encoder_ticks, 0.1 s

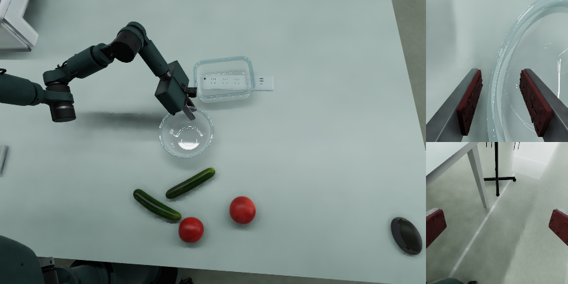R joints 74 -84 69 133 -20 -63 -157, 319 -413 106, 78 1 -62, -1 -100 -2, 86. L joints -110 -75 106 -106 -43 91 -4, 474 320 50, 20 -51 -84, -43 -82 39, 30. Camera 427 -43 762, 9 32 -94, 91 -42 -6
2893,1090,2836,3565,1820,1333,261,86,794,1195,3255,845,1554,3081,2007,30

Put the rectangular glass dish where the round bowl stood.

2893,1090,2836,3565,1820,1333,261,86,794,1195,3255,845,1554,3080,2007,31
